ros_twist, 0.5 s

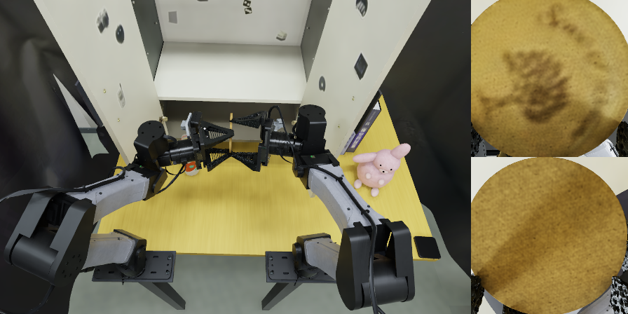R 250 -34 455, 22 97 -12, -50 1 -87, 89. L 243 -18 440, 23 -97 0, -7 -2 100, 94. Camera -179 -22 1033, 54 -2 -84, 0 -100 2

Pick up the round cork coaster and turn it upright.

right_twist: {linear: {x: 0.000, y: 0.000, z: 0.000}, angular: {x: 0.00, y: 0.00, z: 0.00}}
right_gripper: {position: 0.086}
left_twist: {linear: {x: -0.001, y: -0.001, z: 0.000}, angular: {x: 0.00, y: 0.00, z: 0.00}}
left_gripper: {position: 0.094}
